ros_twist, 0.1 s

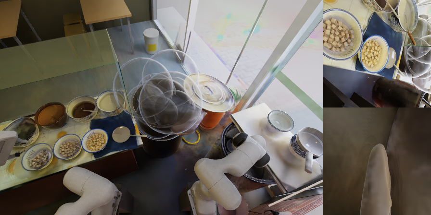R 306 -604 -292, -4 70 -72, -2 -72 -70, 12. L 160 654 412, 33 -58 -74, 47 -58 67, 76. Camera -154 -25 1219, 56 -2 -83, -2 -100 1

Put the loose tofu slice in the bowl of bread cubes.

right_twist: {linear: {x: -0.013, y: -0.023, z: 0.017}, angular: {x: -0.16, y: -0.04, z: -0.36}}
right_gripper: {position: 0.014}
left_twist: {linear: {x: 0.000, y: 0.000, z: 0.000}, angular: {x: 0.00, y: 0.00, z: 0.00}}
left_gripper: {position: 0.078}
